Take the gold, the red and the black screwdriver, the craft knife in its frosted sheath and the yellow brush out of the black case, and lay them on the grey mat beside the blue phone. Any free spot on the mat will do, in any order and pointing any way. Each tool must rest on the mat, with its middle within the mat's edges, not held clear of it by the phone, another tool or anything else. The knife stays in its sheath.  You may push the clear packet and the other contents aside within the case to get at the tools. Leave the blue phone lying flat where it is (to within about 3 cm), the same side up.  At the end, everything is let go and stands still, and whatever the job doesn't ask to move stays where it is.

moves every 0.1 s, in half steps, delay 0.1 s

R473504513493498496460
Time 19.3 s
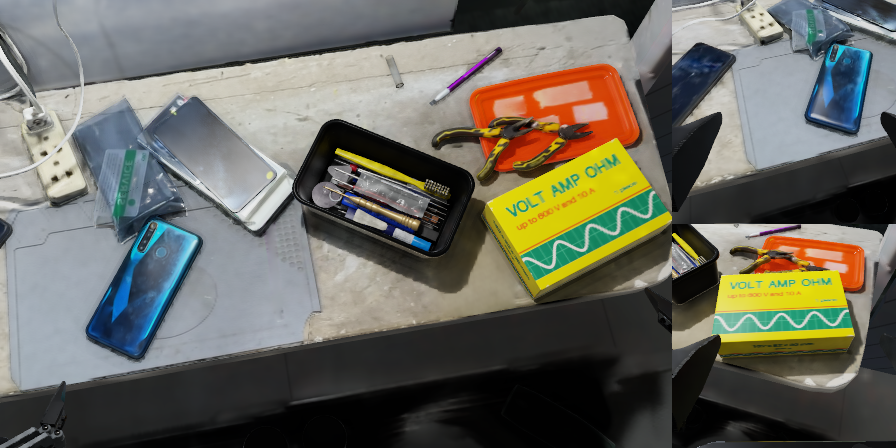C570 R588701310465558574591501543099e613655166 L425704284506558581600501492099e451659138

R448506525486494490460
R426498536487488488460e641474599
R426498536486488490460e707400646
R425512523481486486460
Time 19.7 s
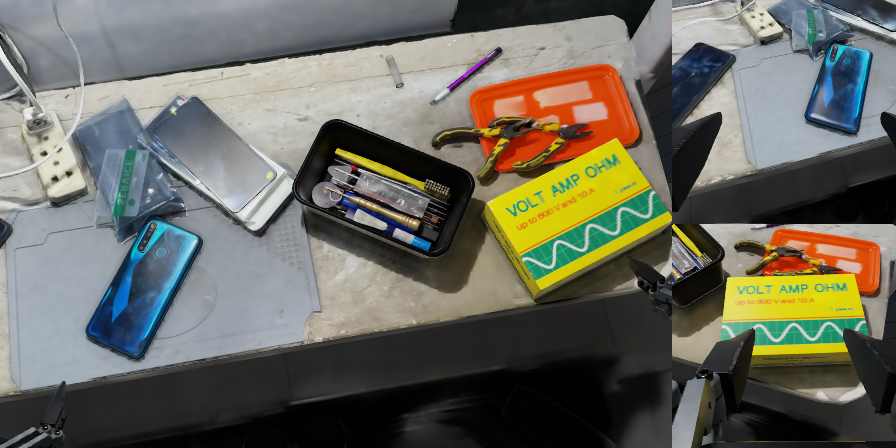C570 R580701317467566568590500544053e628653180 L425704284506558581600501492099e451659138

R428514520481486485469
R429508526485486486484e594422717
R432508529485486486494e560410728
R437510533486488484500
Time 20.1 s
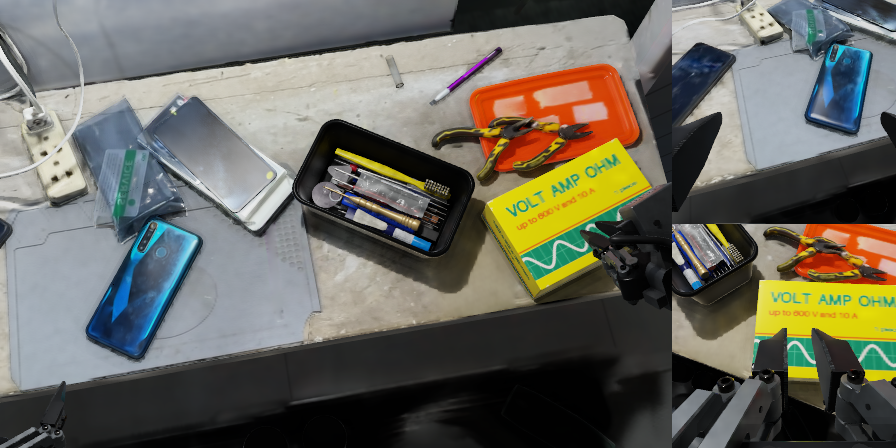C570 R563704322468578554585499552017e656627226 L425704284506558581600501492099e451659138

R442508536488488482500
R449516534487486478500e465552636
R437516541488484476500e464648592
R418514544484484481500e460656595
